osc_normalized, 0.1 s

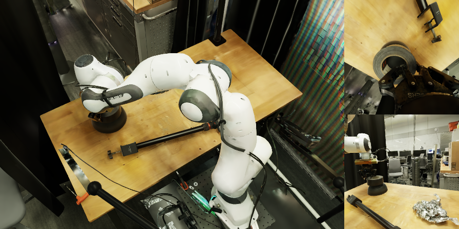R 525 353 106, -3 2 -100, -70 71 4, 29. Camera -265 427 1210, 49 -27 -83, -47 -88 0

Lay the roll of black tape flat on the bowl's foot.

[0.002, -0.002, 0.002, 0.000, 0.000, 0.000, 1.00]
